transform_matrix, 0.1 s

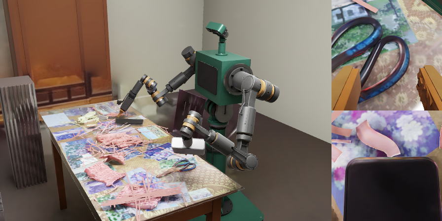R 521 -328 74, 52 -22 -83, -39 -92 1, 72. L 351 378 100, -35 -63 -70, -87 49 0, 27. Camera 942 1679 832, -32 -88 -34, -94 34 0
right matrix: 0.764 -0.387 0.517 0.521 -0.317 -0.922 -0.221 -0.328 0.562 0.005 -0.827 0.074; gripper: 0.072
left matrix: -0.337 -0.874 -0.349 0.351 -0.608 0.485 -0.629 0.378 0.719 0.000 -0.695 0.100; gripper: 0.027

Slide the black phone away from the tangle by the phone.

right matrix: 0.764 -0.387 0.517 0.521 -0.317 -0.922 -0.222 -0.329 0.562 0.005 -0.827 0.074
left matrix: -0.337 -0.874 -0.351 0.351 -0.607 0.487 -0.628 0.378 0.719 0.002 -0.695 0.100
